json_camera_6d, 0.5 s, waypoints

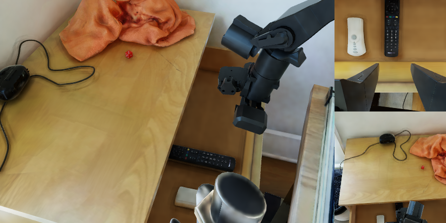R 172 12 677, -18 64 75, 27 -70 66, 43. Camera 503, 0 -69 -73
{"arm": {"position": [0.172, 0.012, 0.677], "rotation": [-0.945, -0.323, 0.052, 0.274, -0.697, 0.663], "gripper": 0.043}}

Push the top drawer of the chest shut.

{"arm": {"position": [0.211, 0.027, 0.677], "rotation": [-0.951, -0.299, 0.083, 0.277, -0.698, 0.661], "gripper": 0.044}}
